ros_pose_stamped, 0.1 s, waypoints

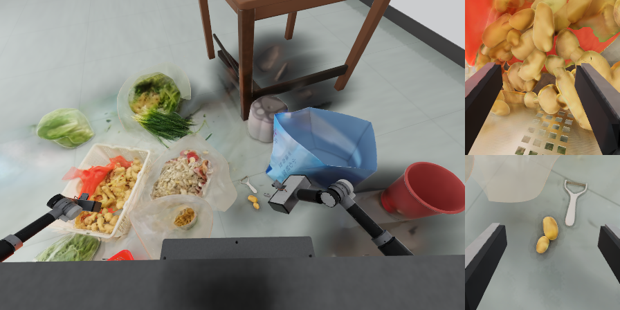R 469 -147 286, 42 45 -79, 74 -67 1, 50. L 452 706 168, 23 29 -93, -4 -95 -31, 39. Base. Camera 145 -3 1097, 53 1 -85, -1 -100 -3
right_pose: {position: {x: 0.4689, y: -0.1470, z: 0.2858}, orientation: {x: -0.865, y: -0.385, z: -0.297, w: 0.127}}
right_gripper: {position: 0.0499}
left_pose: {position: {x: 0.4520, y: 0.7056, z: 0.1684}, orientation: {x: -0.981, y: 0.038, z: -0.113, w: 0.155}}
left_gripper: {position: 0.0387}
base: {forward: 0.0000, left: 0.0000, turn_left: 0.000}

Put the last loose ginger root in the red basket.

right_pose: {position: {x: 0.4690, y: -0.1470, z: 0.2860}, orientation: {x: -0.864, y: -0.385, z: -0.296, w: 0.134}}
right_gripper: {position: 0.0503}
left_pose: {position: {x: 0.4674, y: 0.7257, z: 0.1037}, orientation: {x: -0.982, y: 0.029, z: -0.107, w: 0.154}}
left_gripper: {position: 0.0380}
base: {forward: 0.0000, left: 0.0000, turn_left: 0.001}
